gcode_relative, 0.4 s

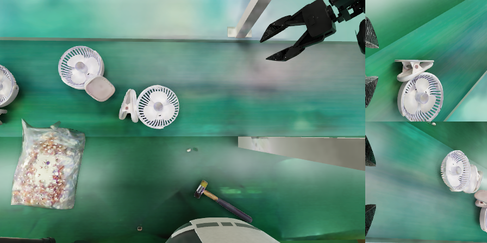R 531 -172 200, -21 64 -74, 96 26 -5, 51. L 251 628 195, 41 55 -73, 83 -55 6, 37. Camera 278 92 782, 7 -3 -100, 0 -100 3

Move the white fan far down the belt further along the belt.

T1 G91 G1 X0.0 Y0.0 Z0.0 A0.0 B0.0 C0.0 S52.1
T2 G91 G1 X-32.5 Y-35.4 Z-31.3 A-4.6 B4.0 C-4.0 S38.2
